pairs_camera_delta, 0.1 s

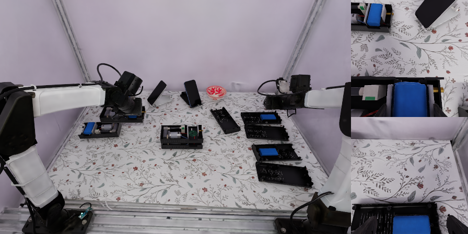R 477 -68 866, 2 -3 100, 100 -1 -2, 81. L -184 -31 784, 1 14 99, 100 -1 -1, 50. Camera 643, -1 -74 -67

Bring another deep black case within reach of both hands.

R: position x=+0 y=+0 z=+0 grip=-1 | L: position x=+14 y=-6 z=-37 rotation rx=+4.0 ry=-1.0 rz=-2.2 grip=-7
